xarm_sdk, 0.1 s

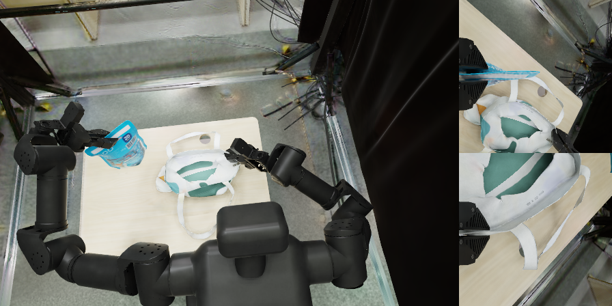R 468 13 80, 43 54 -73, 83 -56 7, 6. L 476 418 318, 27 -48 -83, -83 -56 6, 15. Camera -19 38 1340, 36 -2 -93, -10 -99 -2
right.set_servo_cartesian([468.3, 13.1, 79.9, 174.4, -42.9, 59.8])
right.set_gripper_position(50)
left.set_servo_cartesian([475.5, 418.1, 318.4, 175.9, -33.4, -53.6])
left.set_gripper_position(121)

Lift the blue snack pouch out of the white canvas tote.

right.set_servo_cartesian([468.0, 13.3, 80.0, 174.5, -42.9, 59.7])
right.set_gripper_position(0)
left.set_servo_cartesian([464.8, 469.5, 308.4, 175.8, -31.7, -49.8])
left.set_gripper_position(0)
